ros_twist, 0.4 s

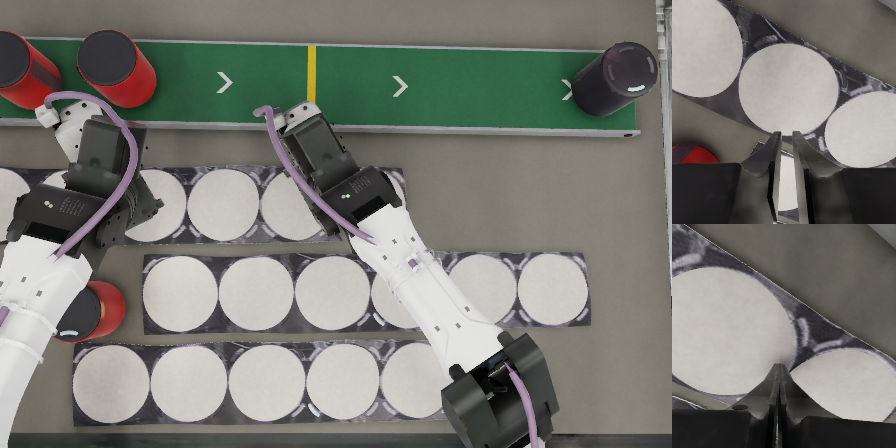R 430 -27 18, 29 18 -94, 51 -86 -1, 0. L 411 236 86, 35 22 -91, 47 -88 -3, 11. Camera 303 -12 878, 10 -3 -99, 1 -100 3

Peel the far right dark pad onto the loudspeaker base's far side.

right_twist: {linear: {x: 0.000, y: 0.000, z: 0.000}, angular: {x: 0.00, y: 0.00, z: 0.00}}
right_gripper: {position: 0.000}
left_twist: {linear: {x: 0.057, y: -0.040, z: -0.056}, angular: {x: 0.08, y: -0.10, z: 0.27}}
left_gripper: {position: 0.010}
